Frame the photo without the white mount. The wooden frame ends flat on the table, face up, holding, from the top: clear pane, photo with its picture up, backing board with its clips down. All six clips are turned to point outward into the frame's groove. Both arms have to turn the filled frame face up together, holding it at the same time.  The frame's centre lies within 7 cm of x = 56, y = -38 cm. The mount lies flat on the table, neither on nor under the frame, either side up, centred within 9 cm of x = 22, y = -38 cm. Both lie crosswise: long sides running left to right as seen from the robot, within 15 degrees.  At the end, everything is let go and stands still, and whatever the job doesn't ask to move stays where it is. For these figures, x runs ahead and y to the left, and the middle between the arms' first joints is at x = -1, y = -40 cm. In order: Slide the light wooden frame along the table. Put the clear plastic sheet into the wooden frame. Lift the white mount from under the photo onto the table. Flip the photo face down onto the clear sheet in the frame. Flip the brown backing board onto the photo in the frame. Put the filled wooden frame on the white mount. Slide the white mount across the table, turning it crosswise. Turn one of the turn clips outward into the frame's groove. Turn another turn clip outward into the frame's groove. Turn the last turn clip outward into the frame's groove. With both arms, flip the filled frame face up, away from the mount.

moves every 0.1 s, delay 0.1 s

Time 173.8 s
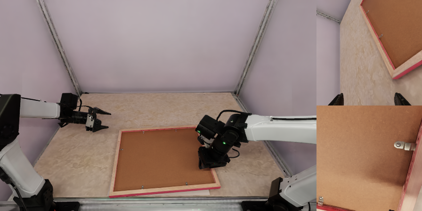C540 R544647328479598501595520522039 L434636384587540528482579442059

R484494482517445514508 L498501520518507480500
R484494482517445514500 L503502513515507483500
R483494482519445514500 L507508503509506488500
R482494482520445515500 L509514496503505491500
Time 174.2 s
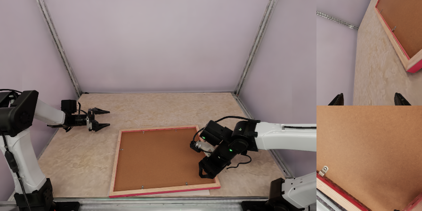C540 R543647322471596501571521567047 L433640391593520530496589454059

R482494481520446515500 L508509493501504494500
R483495482520448516500 L506503494500503496500
R483496483519453515500 L504499495500502497500
R484497484518457515500 L504499494500502497500
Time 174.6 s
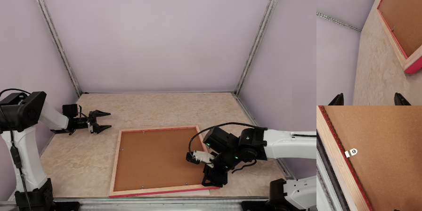C540 R541648316461592499525511596047 L433642392594515529499590456059

R484497488515465514500 L504500494499502498500
R484497493513472513500 L504501493499502498500
R485502497508482511500 L504502494499502498500
R486508498504490510500 L503502496
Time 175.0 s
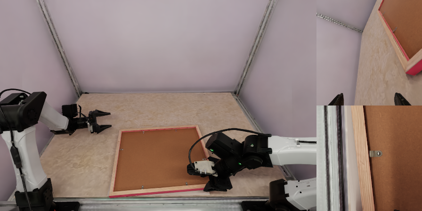C540 R540650314456590499499501600047 L434642391595514528500590456059

R489511498501494508500 L502502498
R490512498500496506500
R490509498500496506500
R490506499500496506500
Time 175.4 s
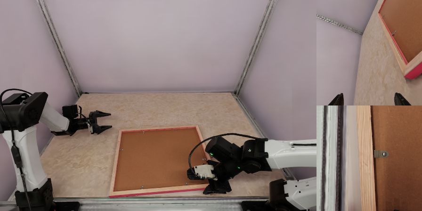C540 R540655313455589498497501600047 L434642390595513527501590456059

R491505498500496506500
R491504498500496506500
R492503497500497505500
R494504496499497504500
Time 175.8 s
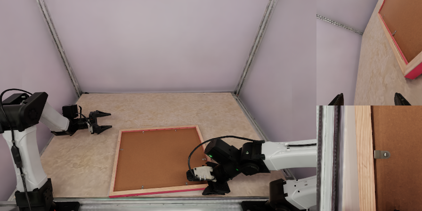C540 R540657314455589498496500600047 L434642390595513527501590456059

R496504495498497503500
R497504495498497503500
R498504495498497502500
R499504494498497502500
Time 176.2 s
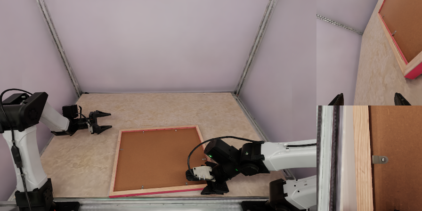C540 R539657314453588499496499600047 L434642390595513527501590456059

R499504494498497502500
R499504494498497501500
R500504494497497501500
R501504494497497500500
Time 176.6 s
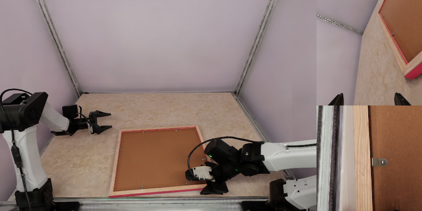C540 R538657314452588499496498600047 L434642390595513527501590456059

R502504494497498500500
R503504494497498500500
R503504495
R503504495
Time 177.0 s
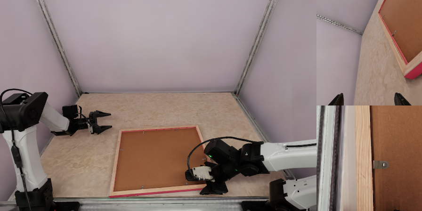C540 R538657314451587499495499600047 L434642390595513527501590456059

R504504495
R504504495
R504504495
R504504495498500498500
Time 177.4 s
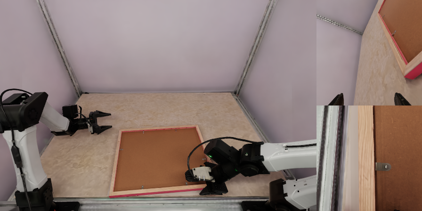C540 R537657313450586498493499600047 L434642390595513527501590456059

R505504496498500498500
R505504496498500498460
R505504497498500498460
R505504496498501497466
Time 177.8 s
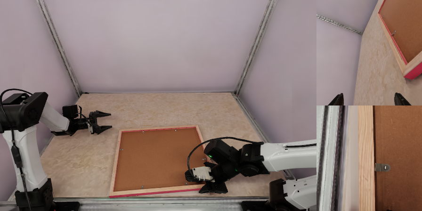C540 R537657313449586498493498600014 L434642390595513527501589455059

R506504496498501497487
R505504497498501497487
R505503497498500498487
R505503497
R505503497498500498490
R505499497497500498490
R505494498495500497490
R504488498493500497490
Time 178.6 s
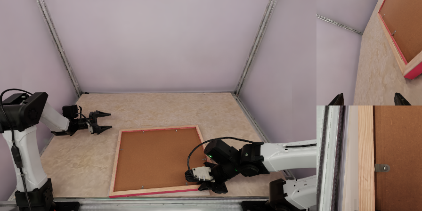C540 R537657313449586497493499600014 L434642390595513527501589455059

R504481499491500497490
R501475503491500498490
R500472506490501498490
R498469512489501499490
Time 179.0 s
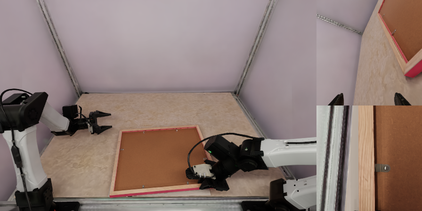C540 R538654314451587492492504600014 L434642390595513527501589455059

R496467518489502499490
R495464524488503499490
R493462528488504500490
R493460532488504501490
